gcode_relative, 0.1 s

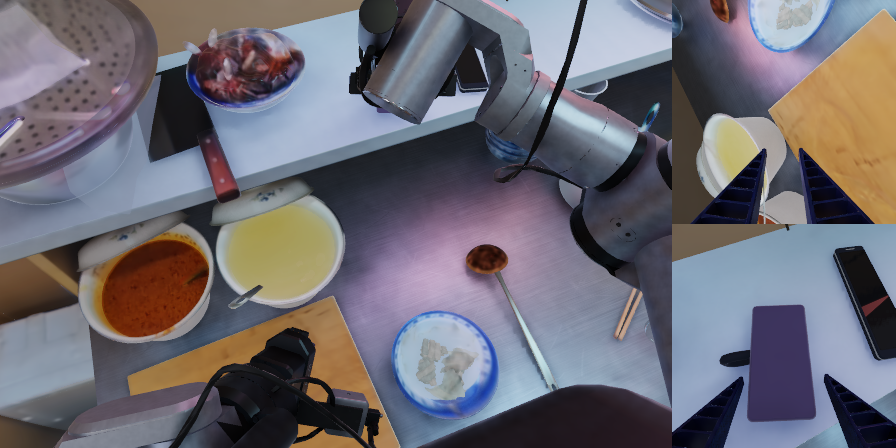R 625 -249 312, 64 -27 -72, -39 -92 0, 83. L 310 14 186, 34 -47 -81, -67 48 -57, 34. Camera 147 35 817, 48 -18 -86, -35 -94 0

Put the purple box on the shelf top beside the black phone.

T1 G91 G1 X-10.6 Y3.9 Z16.0
T2 G91 G1 X0.0 Y0.0 Z0.0 A0.0 B0.0 C0.0 S35.3
